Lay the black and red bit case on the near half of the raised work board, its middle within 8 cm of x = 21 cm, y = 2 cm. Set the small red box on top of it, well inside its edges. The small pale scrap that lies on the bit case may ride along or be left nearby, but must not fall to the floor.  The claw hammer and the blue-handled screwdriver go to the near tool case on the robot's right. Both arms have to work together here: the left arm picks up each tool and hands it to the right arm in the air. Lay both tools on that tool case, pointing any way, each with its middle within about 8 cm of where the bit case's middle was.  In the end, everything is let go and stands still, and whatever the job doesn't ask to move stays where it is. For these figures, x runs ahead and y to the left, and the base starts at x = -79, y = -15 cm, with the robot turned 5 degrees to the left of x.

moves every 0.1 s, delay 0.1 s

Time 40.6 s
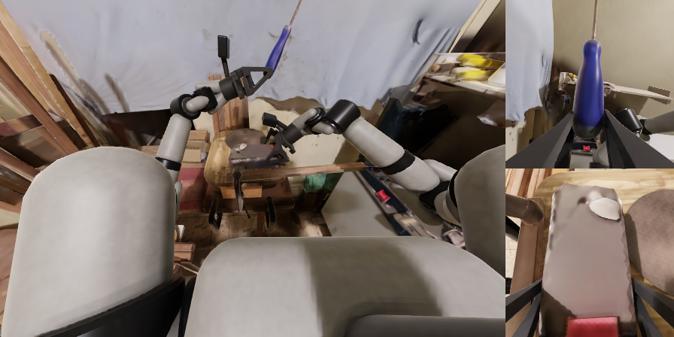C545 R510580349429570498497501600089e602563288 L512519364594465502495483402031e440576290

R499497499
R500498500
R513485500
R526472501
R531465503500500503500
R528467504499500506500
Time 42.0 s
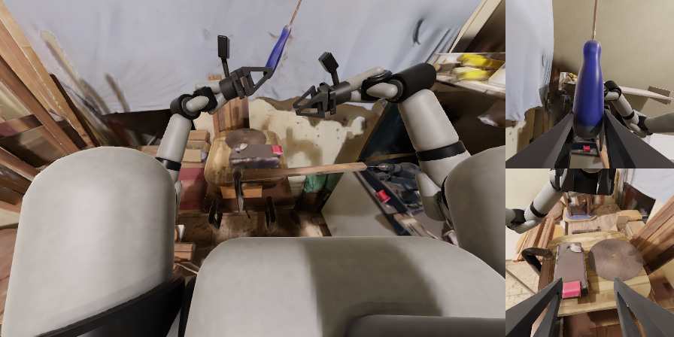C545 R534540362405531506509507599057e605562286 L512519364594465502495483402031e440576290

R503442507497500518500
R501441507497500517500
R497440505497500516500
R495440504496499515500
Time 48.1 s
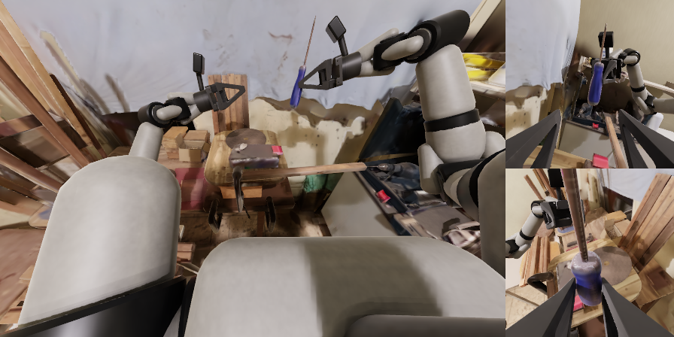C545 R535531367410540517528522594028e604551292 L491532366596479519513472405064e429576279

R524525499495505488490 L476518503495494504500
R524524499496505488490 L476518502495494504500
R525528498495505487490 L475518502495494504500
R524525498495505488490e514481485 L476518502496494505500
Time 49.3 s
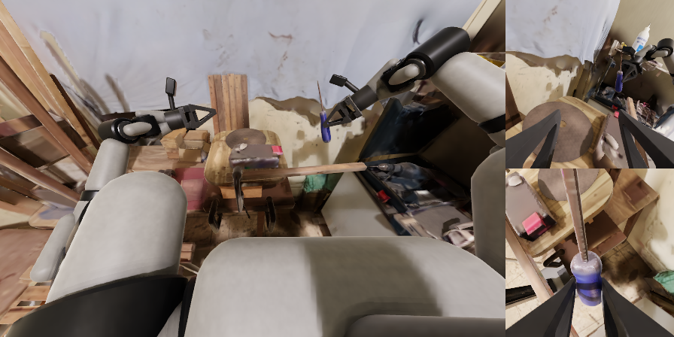C545 R565562364444581519554518583028e616535278 L466550367591497542538461416064e421577265

R531522496496503489490 L475519502496492505500e499504490
R533521496496503489490 L475521501496492505500
R533521495496502489490 L477520501496493505500
R532521494496502489490 L477520501496493505500
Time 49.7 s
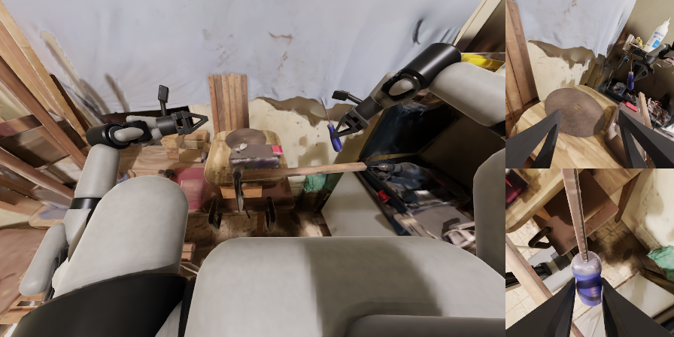C545 R576571362458589515558514580028e617531275 L457556368586504550548460422064e421578262

R533520493497502489490 L476520501496492505500
R533519493497501489490 L475520500496492505500
R534520492496500490490 L476521499496493505500
R533521491496499491490 L475520500496492506500
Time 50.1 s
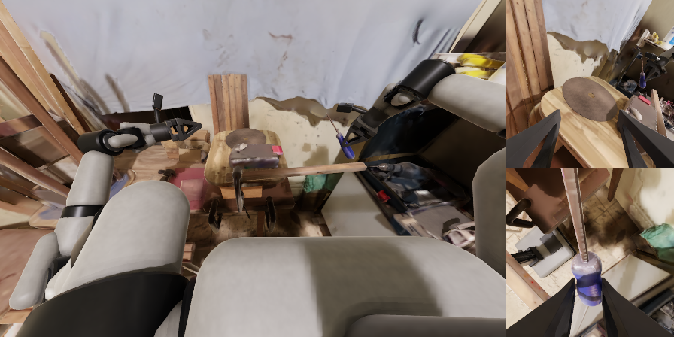C545 R588579359471595511560509580028e618528272 L449562368581511557556460428064e420579258

R535520491497499490490 L476520500497492506500
R535520490497500490490 L477520499497493506500
R535521488496499491490 L477520498496493506500
R535521488496498491490 L475519499497492506500
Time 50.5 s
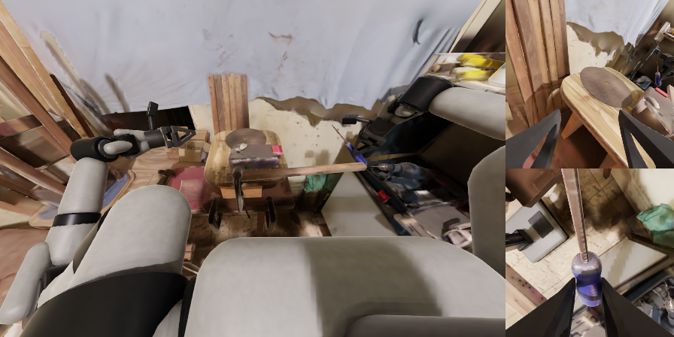C545 R600587356484598507558504581028e619527269 L441569367575518564565461435064e420580255

R536519488496498491490 L476519499497492506500
R535518487497497492490 L476521498496492506500
R536518487497496492490 L476519498497493506500
R537518487497497492490 L476518498497493506500
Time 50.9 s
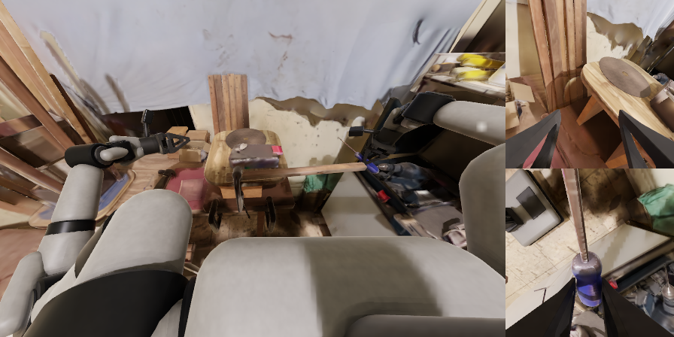C545 R612594352494600502553501585028e620526266 L433576366567526570573463443064e420580251

R537518486498496492490 L476519497497492506500
R537517485498495492490 L477519497497492507500
R538516485498495492490 L477519497497493507500
R538515485498495492490 L478519497497493507500
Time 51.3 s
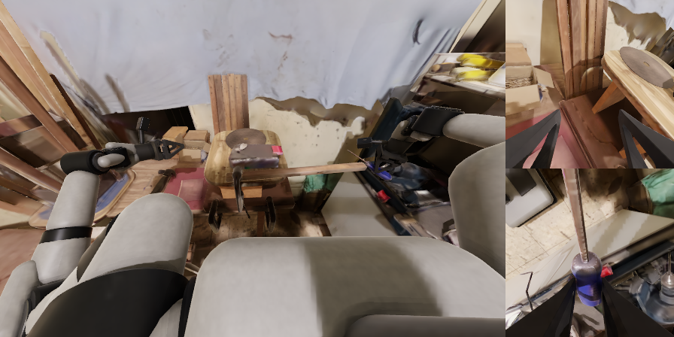C545 R625600347504600500546498589028e621524263 L425583365559533574581466452064e420581249

R537515485498494492490 L476518497497493507500
R538515484498494492490 L477518496497493507500
R538514484498493493490 L476518496497493507500
R538514483498493494490 L477519496497493507500
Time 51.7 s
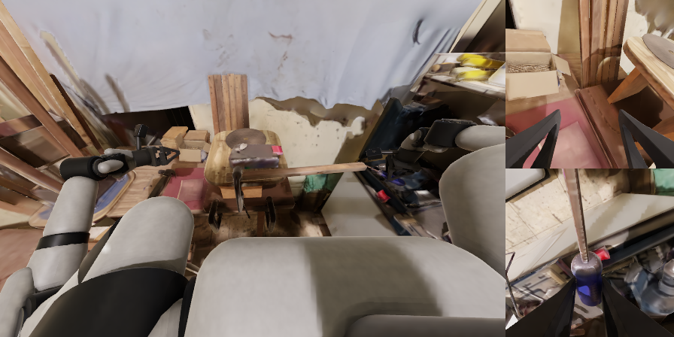C545 R636605343512599499537497593028e621523260 L419590364550540577586470459064e420581247

R538512483498493493490 L477519496497493507500
R538512482498492493490 L477518495497494507500
R537512482498491494490 L477518495497494507500
R538512482498492494490 L477518495496494507500
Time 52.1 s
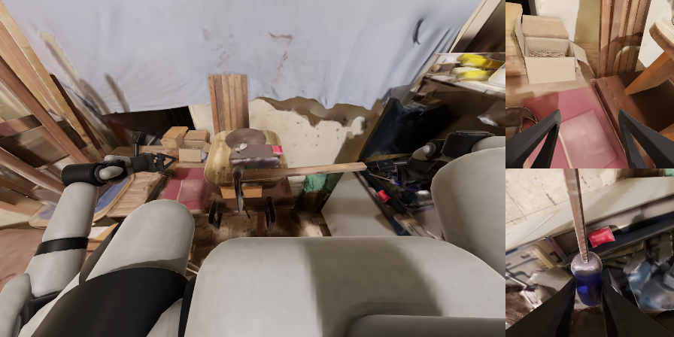C545 R650611337520598499523496597028e621522259 L410598363540548579592476469064e420582244

R538511482499491494490 L478519495496494507500
R536511482499490494490 L478519494496494507500
R537511481498491494490 L479520494496494507500
R537511481498491495490 L479521494495494507500
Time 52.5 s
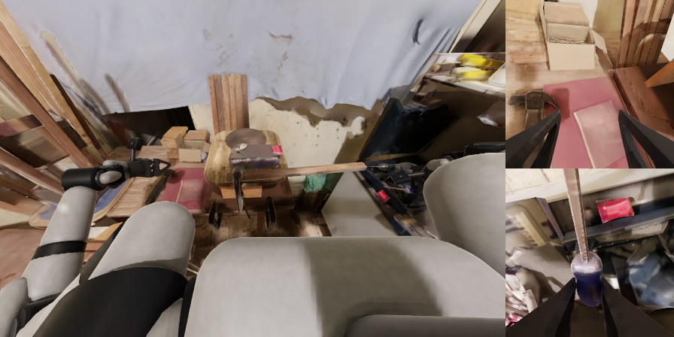C545 R663616331527596501509496600028e621522258 L402605361529554579596482478064e420582243

R536510481498490495490 L480519494495495507500
R536508482499490495490 L479519494495495506500
R537508483499490495490 L479519494495495506500e501501501
R537509482499489495490 L479520494495495506500e501501501
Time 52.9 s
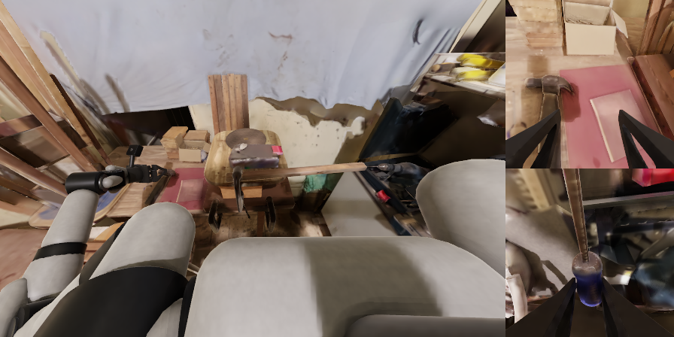C545 R677619325532594504493498600028e622525258 L395613358519562576598488485064e419581243

R535509483499489495490 L481518494495495506500
R519508489499494498490 L488510497497496504500
R509512493499498499490 L486510497497497504500
R505514498500498499490 L483513496496496505500
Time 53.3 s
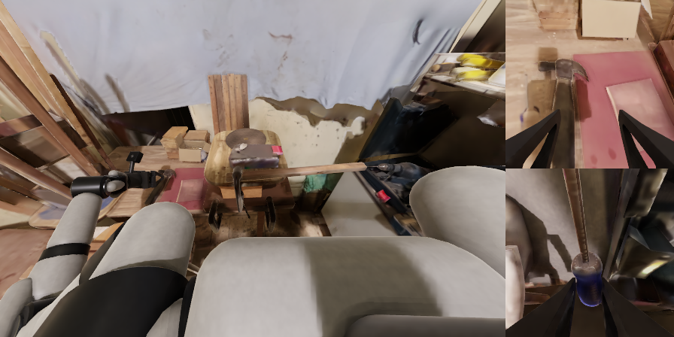C545 R686622320536593506484500599028e622529259 L391619357513566574599491490064e420582243

R507514497 L482515494495496505500
R505510495 L489506498498498504500
R502507498 L490502499498498504500
R502505500 L489504499498498504500
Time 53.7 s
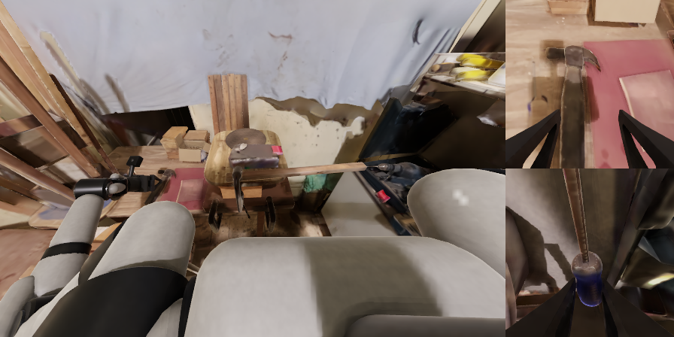C545 R687627319536593506482500598028e623533260 L386624355508570571600494495064e419581244

R503506500 L489506498498498503500
R503506499 L490505498498498503500
R502506498 L491502499499499503500
R503505499 L491502499499499503500
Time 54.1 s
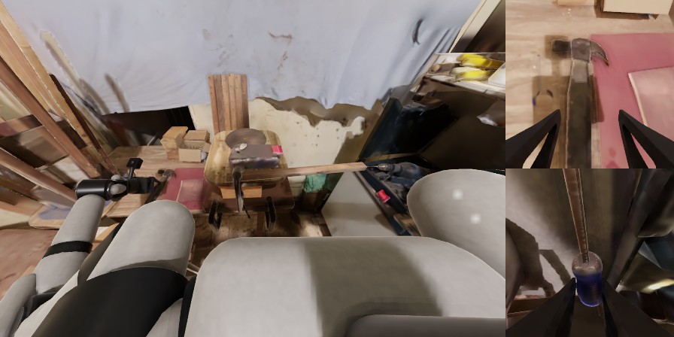C545 R687629320536593507482500598028e623535260 L384627354505572569600496497064e419581245

R503506499 L490503499498498503500
R502507498 L492503500498499503500
R501506496 L494499500
R500506495 L495497500
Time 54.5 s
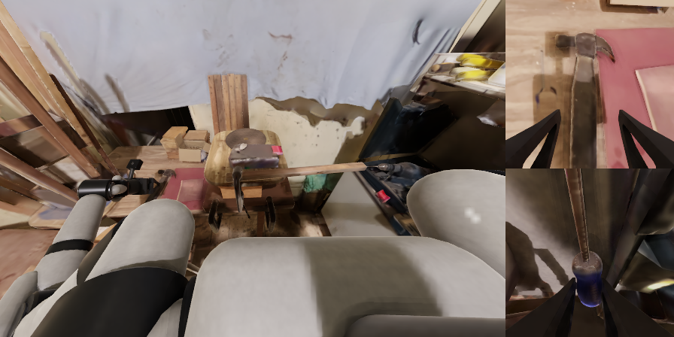C545 R688629321537593508482499598028e623536260 L382629354503574567600497499064e419581246

R500505496 L496497500
R499505496 L496497500
R499505496 L496497500
R499505496 L497498500
R499505496 L498499500
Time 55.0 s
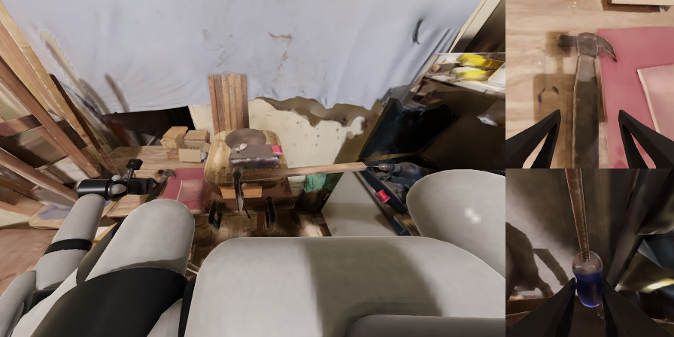C545 R688629321537593508482499598027e623536260 L382629354502574567600498499064e419580246

R499504496
R499504496
R499504497
R499504496499500500514
R499504496499500500510
R499504496499499501509
R501497502
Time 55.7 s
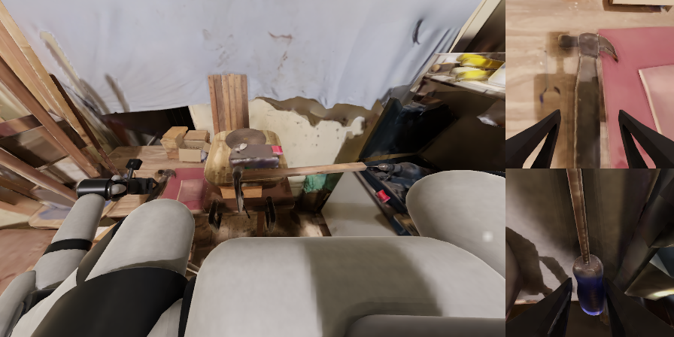C545 R687633318536593506481501598036e623537260 L381628354502574567600499499064e418580246

R503493505
R503493504
R497483502
R492472500
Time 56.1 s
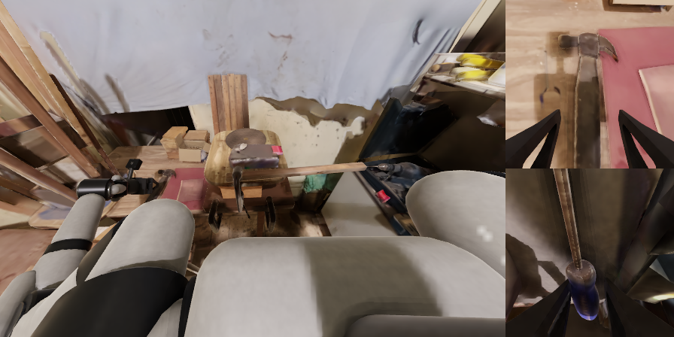C545 R687631318536593506481500598036e623534260 L381628354502574567600499499064e418580246

R489466508502505495500
R491467516503511491500
R485472519502513490500
R482475520502513490500
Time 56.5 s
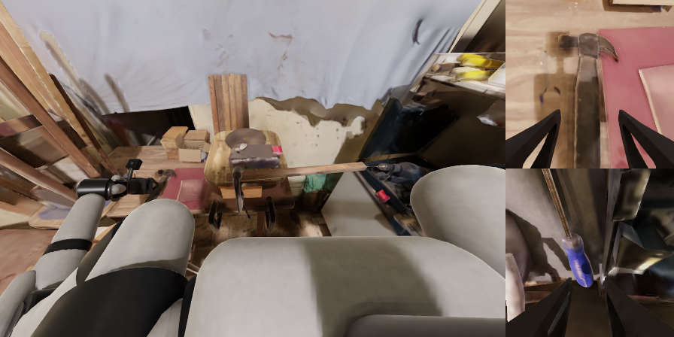C545 R684620322545589505491498600036e622525258 L381628354502574567600499499064e418580246

R475475524502513492538
R471473527502514492538
R467483528501508497524
R463495527501502502505
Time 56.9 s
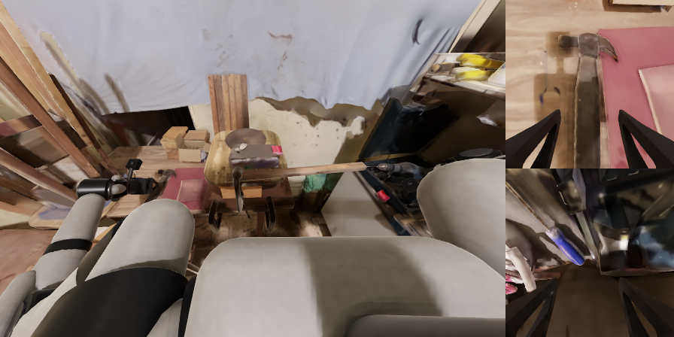C545 R675609331556583498511495599070e622523258 L381628354502574567600499499064e418580246

R467500519500501504500
R466508516499496507500
R465513516499492510500
R471512512499492509500
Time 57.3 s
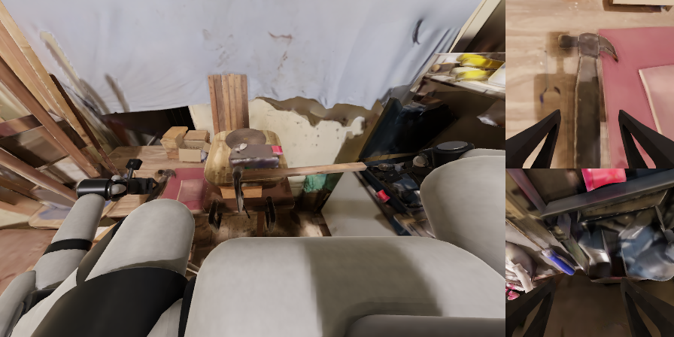C545 R662611339550587499508497600072e622527260 L381628354502574567600499499064e418580246

R472516510499492510500
R474518508499491510500
R477518507499491510500
R489511501499496505500
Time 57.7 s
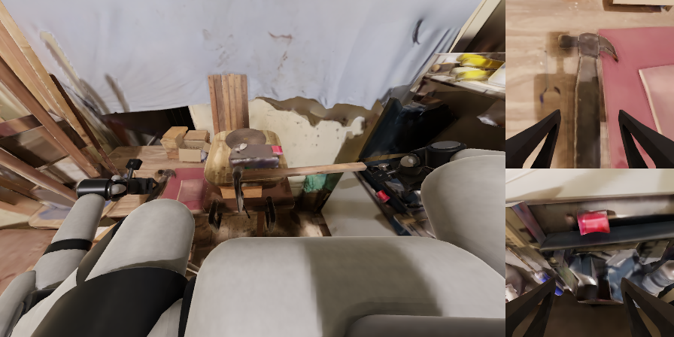C545 R651617343538592503496498600072e622529261 L381628354502574567600499499064e418580246

R492510500499497504500
R490510501499496505500
R489512501499496505500
R491511500499497504500
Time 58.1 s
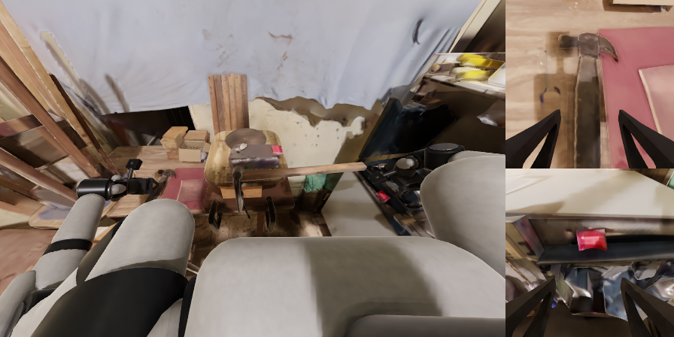C545 R649620343533594503492499600072e622531261 L381628354502574567600499499064e418580246

R492508501499497504500
R494507501500498503500
R494507501500498503500
R493508500499497503500
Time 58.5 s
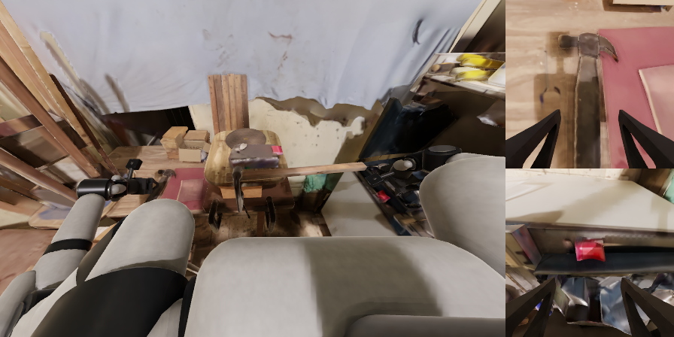C545 R647622344530595504489499599072e622533262 L381628354502574567600499499064e418580246

R494507499499498503500
R496504499
R498502500
R499502500
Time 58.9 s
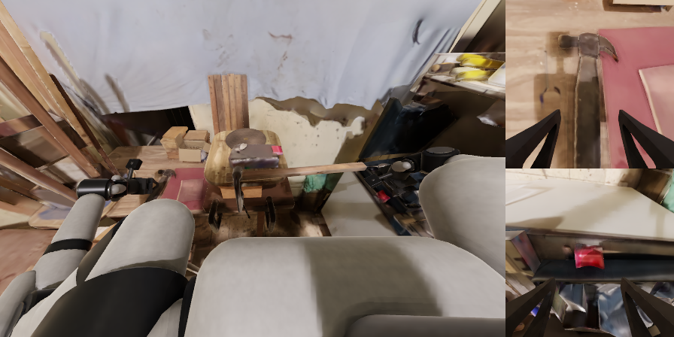C545 R645624344528596504487500599072e622534262 L381628354502574567600499499064e418580246

hold
R499501499
R499501499
hold
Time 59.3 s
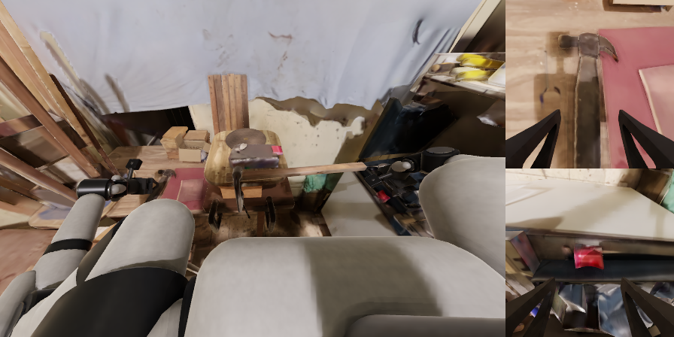C545 R645624344528596504487500599072e622534262 L381628354502574567600499499064e418580246

hold
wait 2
R502511501 L499507508
R505522501500502500500 L499515515
R506529500 L500517518
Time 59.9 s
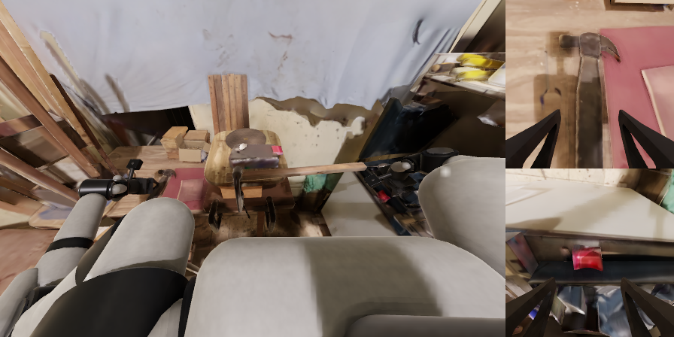C545 R646627345528596504488499599072e622537263 L380632356501575566600500498064e419580249

R504529500 L500513519
R505525501 L500513518
R505522502 L501514516
R504517501 L503511512
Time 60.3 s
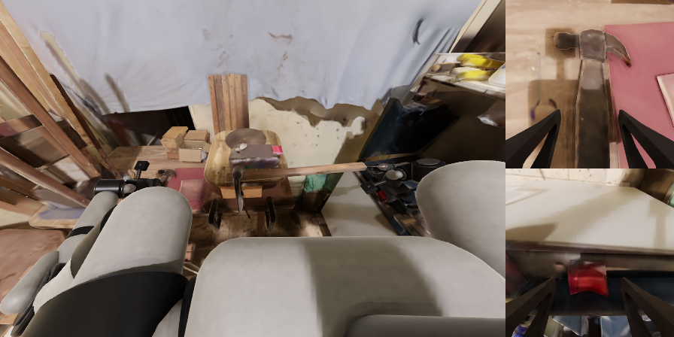C545 R649638344527596503489500599072e621546264 L380639362501575567600500499064e420579256

R502513501 L504506511
R501508502 L503503509
R502504502 L503503507
R501502501500500500460 L504502504501501499460
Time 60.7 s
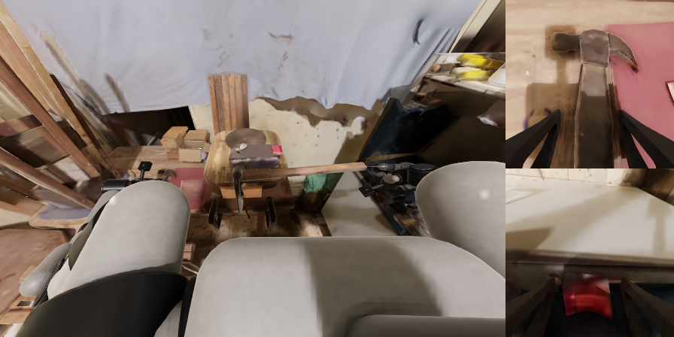C545 R649642345527596503489500599072e620550265 L379641364500574567600500499064e421579260

R501500500500500500460 L504501502501501499460
R501499501500500499460 L504501501500501499460
R501499500500499499460 L504500501500500499460
R501499500500499499460 L504501501500500499460
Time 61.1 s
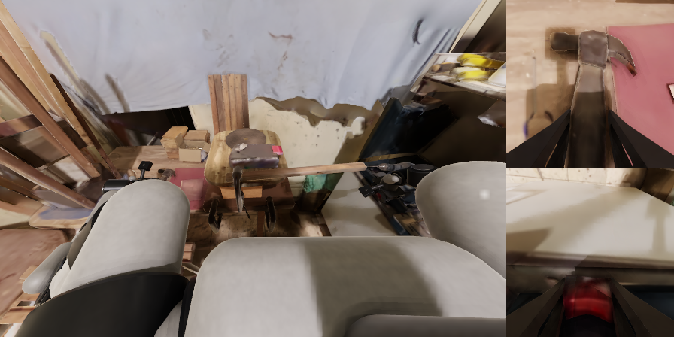C545 R649642345527596503489500599046e620551265 L379641365500574567600501499041e421579260

R500499500500500500460 L503501501500500499460
R500494500 L503498500
R500489500 L503494501
R501478500 L502486500
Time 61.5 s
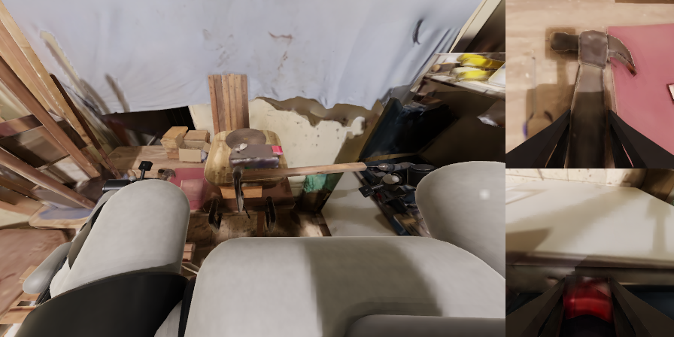C545 R650641344527596503489500599046e620549265 L380641365501574567600500499041e421579260

R500469501 L500478500
R501463502 L498470502
R504462502 L497464505
R503476501 L497471506
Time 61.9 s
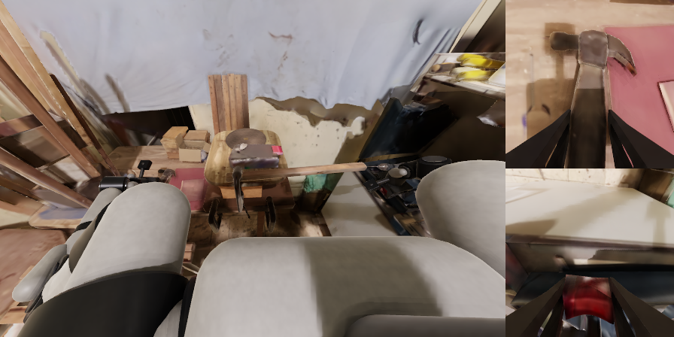C545 R649632345526597504488499599046e622543264 L381637363502576565600498499041e420579258

R501490500 L496483505
R500499498 L498493502
R499500498 L499494502
L499493503
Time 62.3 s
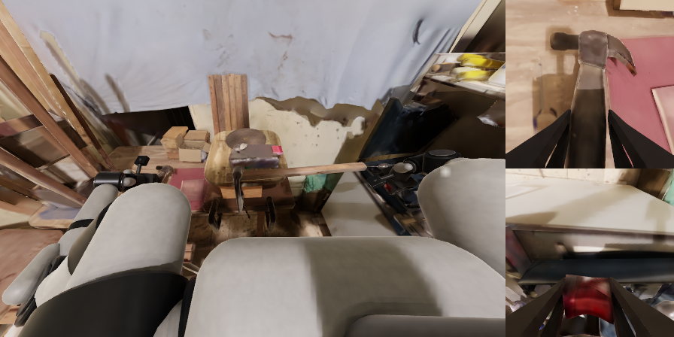C545 R650627345526596504488499599046e622539263 L381633363501575566600499499041e419578257

L499491504
L498492504
L498492504
L499493503
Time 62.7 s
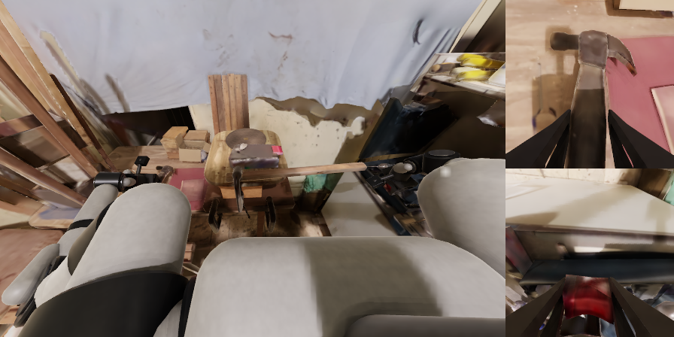C545 R650627345527596504489499599046e622539263 L381633364502575566600499499041e419578257

L499495502
L499498501
hold
hold
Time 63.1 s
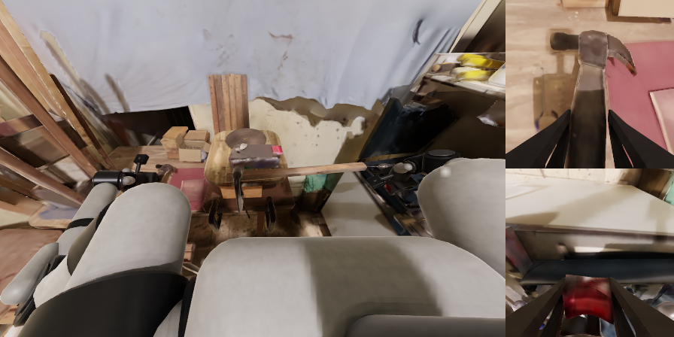C545 R650627345527596504489499599046e622538263 L380631364501574567600499499041e419577258

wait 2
R495489509501492498490
R490478519501484496490
R487470526502480495490
R488467530504481495490
R485468529504480496490
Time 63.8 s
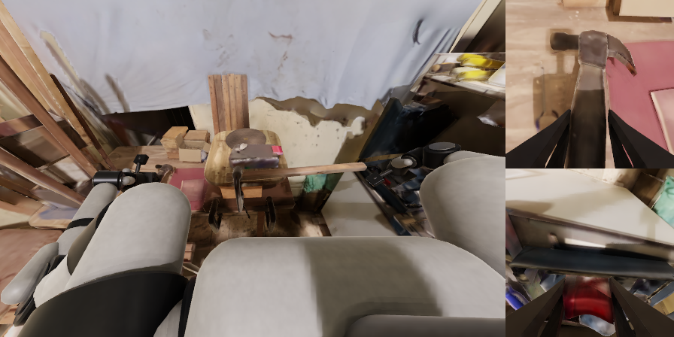C545 R646618352531594511466500594046e622537264 L380631364501574567600499499041e419577258

R483471527503480497490
R481471527504480497490
R481469528505480498490
R479468527504480499490
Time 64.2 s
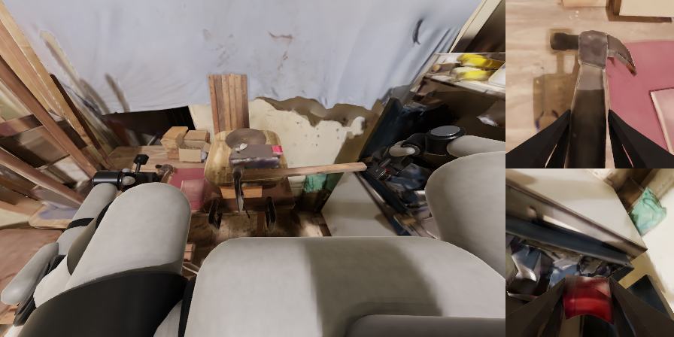C545 R639608361530593523442499581046e621536265 L380631364501574567600499499041e419577258

R478468526504480499490
R478468525504481499490
R477469524503481500490
R472468523503481501490
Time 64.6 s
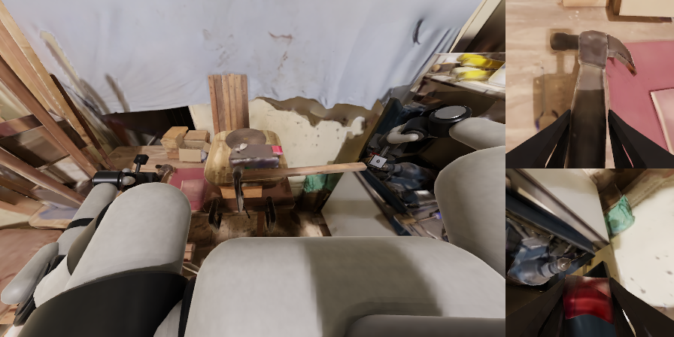C545 R630596370524591533421498561046e620536269 L380631364501574567600499499041e419577258

R469467523503481501490
R466467520502481501490
R465468518501482502490
R459468515499482502490
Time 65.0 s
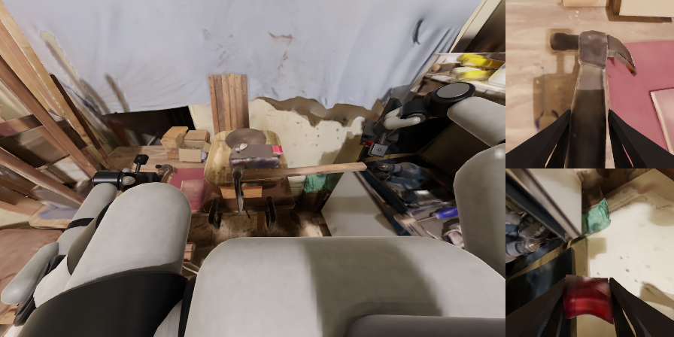C545 R617585376513591539408497539046e617536276 L380631364501574567600499499041e419577258

R454468513498482502490
R456472509498484501490
R460477506498488501490
R466482503497490501490
